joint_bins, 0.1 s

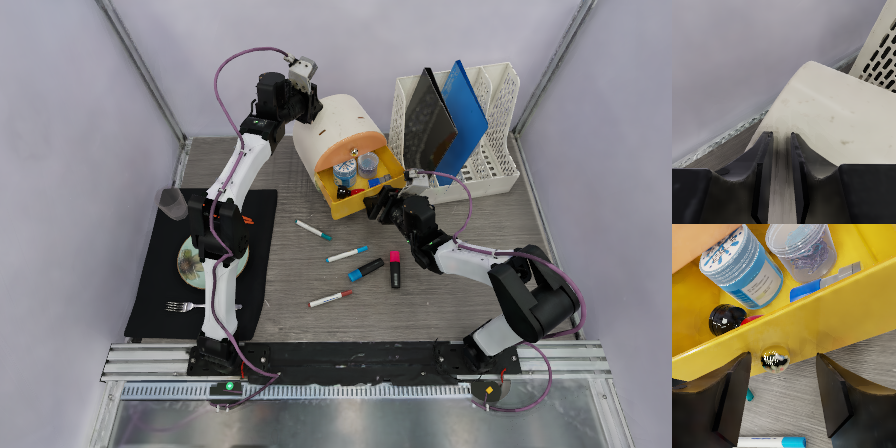R joints 31 88 38 36 8 31, 382 -74 141, 89 39 -24, 24 -84 -48, 54. L joints -16 128 125 -12 18 5, 614 81 268, 79 -55 -26, -57 -82 0, 15. Camera -160 8 963, 50 3 -87, 0 -100 -3

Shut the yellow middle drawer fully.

127 138 139 126 128 128 160 128 128 128 128 128 128 41
